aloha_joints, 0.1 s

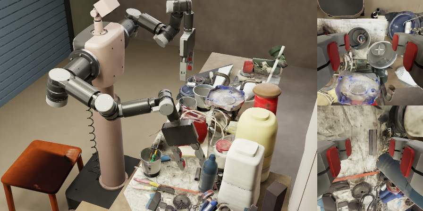R joints -15 78 38 -43 50 81 -72, 587 -243 60, 33 8 -94, 94 6 34, 90. L joints -165 -108 123 -76 -44 144 119, 390 278 254, -1 6 -100, 6 100 6, 100. Camera 883 -1532 1310, -29 77 -56, 94 35 0
[-2.886, -1.884, 2.141, -1.322, -0.768, 2.508, 2.073, 0.95, -0.268, 1.370, 0.656, -0.759, 0.881, 1.420, -1.261, 0.85]

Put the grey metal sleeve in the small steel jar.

[-2.886, -1.884, 2.141, -1.322, -0.768, 2.508, 2.073, 0.95, -0.265, 1.411, 0.687, -0.647, 0.856, 1.380, -1.323, 0.80]
